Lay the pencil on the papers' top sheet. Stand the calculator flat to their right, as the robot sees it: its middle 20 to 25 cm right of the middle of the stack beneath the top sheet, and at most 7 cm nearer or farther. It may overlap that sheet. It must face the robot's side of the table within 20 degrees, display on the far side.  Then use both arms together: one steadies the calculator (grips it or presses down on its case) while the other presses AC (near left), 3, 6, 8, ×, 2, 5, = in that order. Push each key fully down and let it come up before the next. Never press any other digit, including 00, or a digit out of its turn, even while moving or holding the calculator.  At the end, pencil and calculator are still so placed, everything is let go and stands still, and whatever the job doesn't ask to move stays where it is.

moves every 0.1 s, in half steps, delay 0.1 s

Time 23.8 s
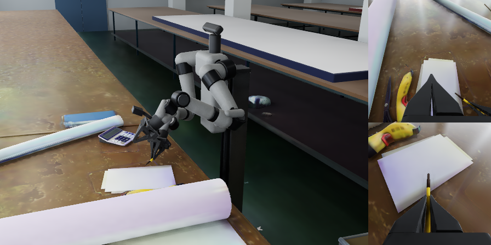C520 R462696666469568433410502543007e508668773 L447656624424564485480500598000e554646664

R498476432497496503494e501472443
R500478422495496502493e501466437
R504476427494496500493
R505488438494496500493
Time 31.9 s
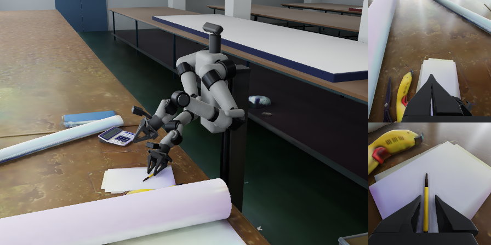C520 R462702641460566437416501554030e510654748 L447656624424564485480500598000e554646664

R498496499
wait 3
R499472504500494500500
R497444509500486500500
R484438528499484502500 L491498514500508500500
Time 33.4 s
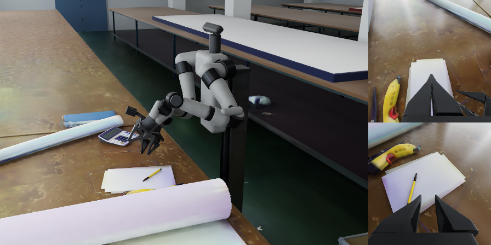C520 R453685659468565431410502543030e507664763 L440661637425566498497499600000e552642661

R477496560e478514550 L467496546497516501500
R465496577 L462500559498520499500
R477498549 L475492536497512501500
R484502545504498501491 L474490533497512501500
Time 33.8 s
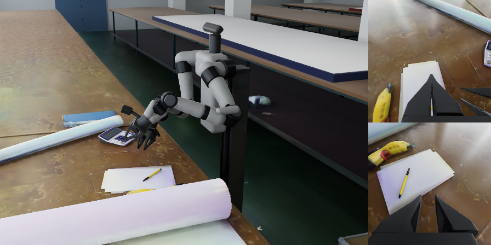C520 R448684670468565431410501543030e504667772 L435662646426567505507500600000e549640660

R477498560502498501491 L467498546497516501500
R467496575502500501495 L462502559500518500500
R476502551 L474494531500510500500
R483502547504502499494 L471492534499512502500
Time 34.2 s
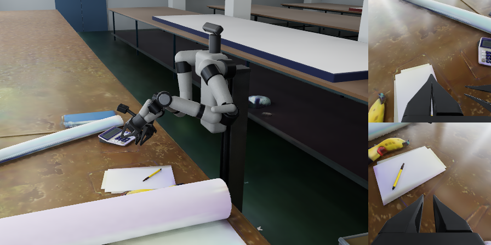C520 R444684681469565431409501542021e501669781 L430664655428568511517502599000e545638660

R480498559503504499494 L465498547499516502500
R471496572502508501500 L463506563500518500500
R478502550504506499500 L472496537499512502500
R486504546505508498494 L472492539501512503500
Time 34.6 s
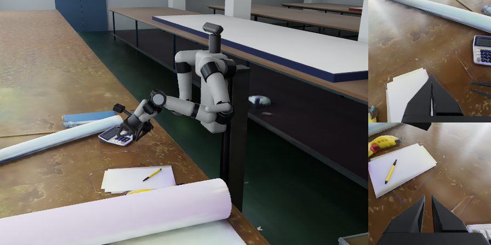C520 R439682692466566433411501545015e501670787 L425666663430569517526502597000e540637660

R480500559503512497494 L467502546500514500500
R472498573503516497500 L462506565500520500500
R485506550505510498500 L473496541499512502500
R490508547503510497500 L472494539499512502500
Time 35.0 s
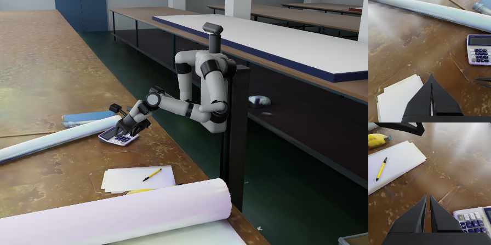C520 R434682703461567437415500552008e501671792 L420669672433570524535502594000e535636661

R481504561503514497500 L468504548500516500500
R474504576506518496500 L463508563502520501500
R485504548503510497500 L472496543501512503500
R486504546503510497491 L473496541499512502500
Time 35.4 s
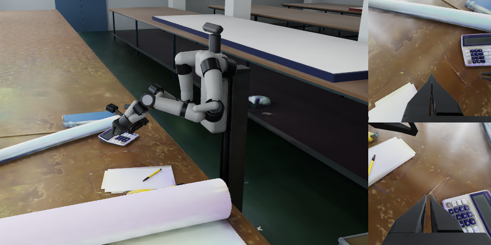C520 R430682714457569442420501560008e503672795 L415671680436571529543502590000e530635662

R481506559503514497491 L470506551498516499500
R474504576505518498500 L464510566501520498500
R490506547503510497500 L473496546501514503500
R488506547503510497500 L472494543501512503500
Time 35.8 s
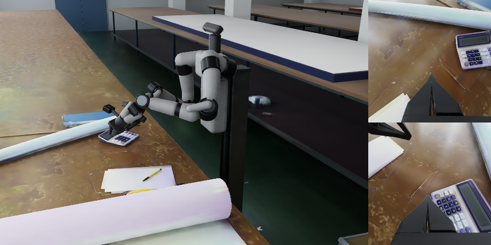C520 R425682726452571448427501568000e505672799 L409675690440571536552502585000e523635665

R483506562504514495500e500498523 L470506551500516500500
R476504576506518496500e501498528 L466512567500520500500
R485504550504512499500 L475500546499514502500
R485504548504512499500 L475500546500514500500
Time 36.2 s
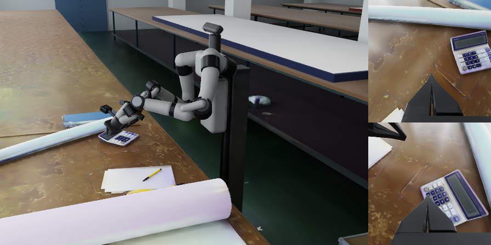C520 R422683736450572452432502574000e505673802 L405678698444572540560502580000e517635669

R482508564505514498500 L471508553500516500500
R475506578505518498500 L468512567500520500500
R490506545503510497500 L476500549502514501500
R491508544503510497500 L475500546502514501500
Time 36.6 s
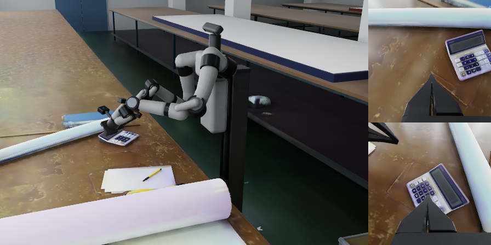C520 R417684749446574460440500580000e506673804 L401682707449573545567501574000e510634674

R486508559503514497500 L471510551500516500500
R479512578504518495500 L470516568498520499500
R490508545501510496500 L480502552500514500500
R492510542503508497500 L479498548502514501500
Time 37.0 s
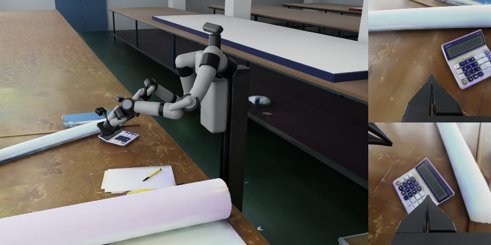C520 R414685760444575466448500586000e507673806 L396687715454574549573500568000e504634679

R492514546503510497500e504496518 L476506545500514500500
R489516556503512497500 L478510550500514500500
R491512545505510498500 L482502551500514500500
R493512533503508499500 L484498539499512502500
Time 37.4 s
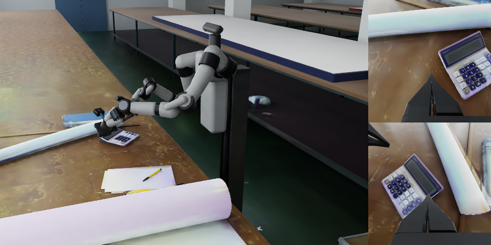C520 R412687767443576469453501588000e508673808 L393690720458574552578500563000e500633684

R495506520 L489494526499508502500
R499510515503506499500 L492496523500510500500
R499512515503508499500 L492496523500512500500
R499514516503510499500 L490494524500510500500
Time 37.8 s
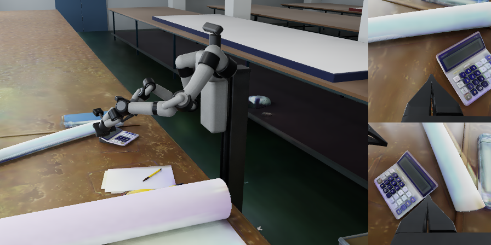C520 R412689770443577471455501589000e508673809 L392691724461575554581500559000e497632688

R497512520503510499500 L490492524500510500500
R495508520504510499500e504498499 L490492522500510500500
R495508520504510499500 L489490519499510502500
R498508512502508501500 L488490517499508502500
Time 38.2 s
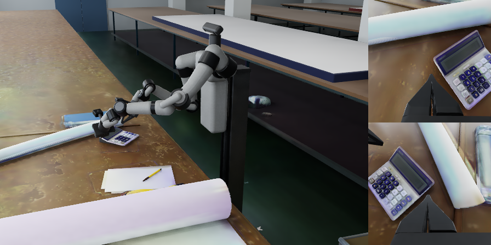C520 R412691773443578475460500592000e509674808 L391693727465575556584500554000e494631691

R497502509501506503500 L491488514
R497502508 L494486511
R497500508 L495486507
R497498508 L495486507
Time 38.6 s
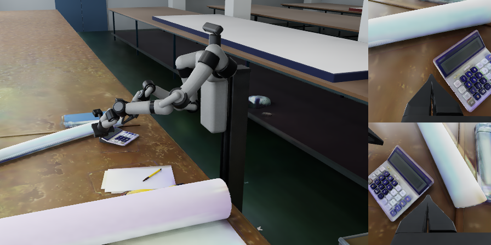C520 R412692773443578476462500592000e510674807 L390694728466576556585500552000e493630692

R497498508 L495488507
R495498507 L495488507
R496498505 L495488507
R499500504 L497490503
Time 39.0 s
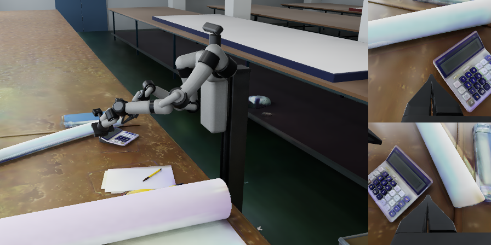C520 R412692774442578477463500593000e510674807 L390693729466575556586500552000e493630693

L498494499
hold
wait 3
R490520503500502500500 L494520511
R481542506500506500500 L487542519500502500500
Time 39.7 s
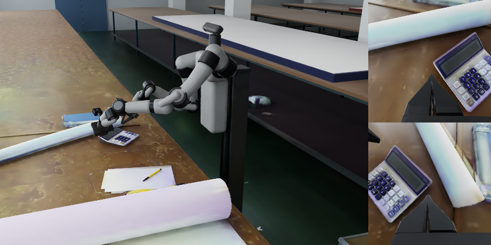C520 R411693774441578477463499593000e510674806 L389693728465575556586501551000e492630694

R486544497 L498546529
R491530482 L511532536
R491508476 L511518529
R494500475 L512510521
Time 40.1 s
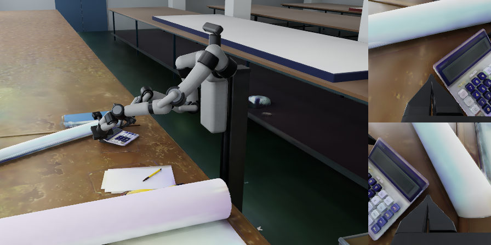C520 R408701774441578480466499594000e511675804 L388699732466575557586500551000e490631699

R492492480 L511506518
R489490482 L512506513
R493488472e481494500 L517512500
R495486465497494501500e481492500 L521510501501496496500
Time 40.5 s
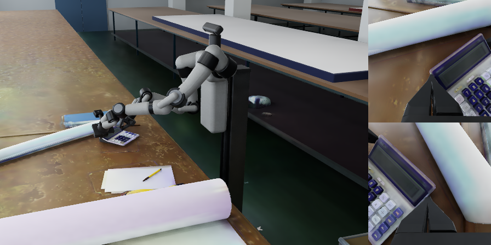C520 R408702772442579483469498595000e510675802 L389697736465575556586503550000e491632697

R497484453496490501500 L526512492501494496500
R498482446496488501500 L531512490501494496500
R503482437494486500500 L534514480504492495500
R505482432494486500500 L537512479504492495500
